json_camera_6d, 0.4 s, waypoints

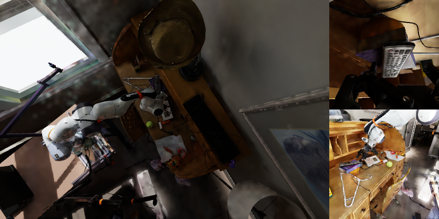R -70 -176 1234, -6 -58 81, -100 6 -3, 84. Camera 1302, 0 -16 -99
{"arm": {"position": [-0.070, -0.176, 1.234], "rotation": [0.032, 0.812, 0.582, -0.998, 0.059, -0.027], "gripper": 0.084}}

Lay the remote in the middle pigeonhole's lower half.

{"arm": {"position": [-0.064, -0.189, 1.252], "rotation": [0.032, 0.819, 0.573, -0.999, 0.042, -0.004], "gripper": 0.084}}
